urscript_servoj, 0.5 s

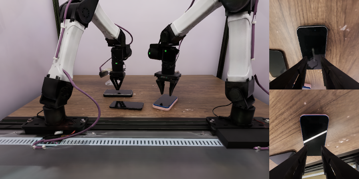R joints 43 99 63 -53 -1 72, 216 -98 55, 0 2 -100, -49 -87 -1, 33. L joints -28 115 82 -55 0 -113, 332 133 45, 2 1 -100, 100 -7 2, 33. Camera -477 36 303, 95 1 -32, 1 -100 0
servoj([0.7527, 1.7305, 1.1002, -0.9262, -0.0157, 1.2587]) # right
rq_move(159) # right
servoj([-0.4816, 2.0116, 1.4275, -0.9654, 0.0046, -1.9779]) # left
rq_move(161) # left

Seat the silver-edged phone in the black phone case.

rq_move(161) # right
servoj([-0.4884, 2.0850, 1.2950, -0.7715, 0.0036, -1.9828]) # left
rq_move(162) # left
